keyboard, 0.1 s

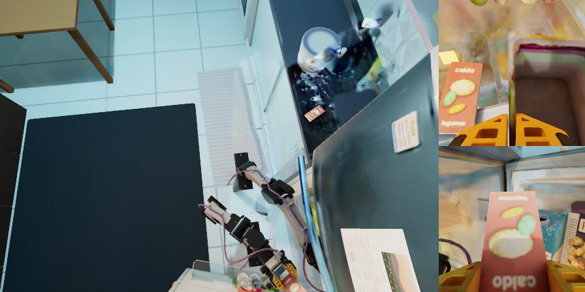R 232 927 -176, 61 -15 -78, -79 -3 -61, 41. L 508 1155 -142, 78 61 -14, -11 -10 -99, 2. Camera 1248, 0 95 31, 100 0 0

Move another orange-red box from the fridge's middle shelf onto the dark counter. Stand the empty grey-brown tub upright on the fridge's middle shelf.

R> x10 L> x2
